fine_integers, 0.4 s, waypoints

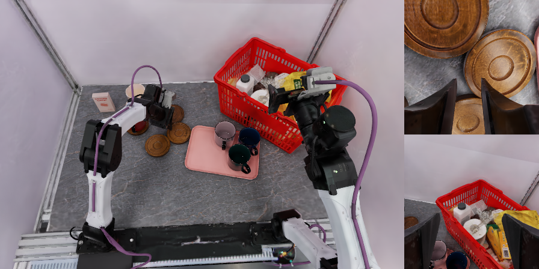R 294 -262 481, 98 14 12, 13 -98 12, 84. L 465 106 36, 35 -37 -86, -48 -86 18, 30. Camera -138 -13 967, 51 -3 -86, -5 -100 1
29433,-26188,48119,-20604,-2726,-23366,8440,46528,10597,3553,27050,-6317,6338,3002

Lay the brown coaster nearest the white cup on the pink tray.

29430,-26178,48123,-20586,-2722,-23371,8440,47051,10444,2214,26939,-6338,6689,3032
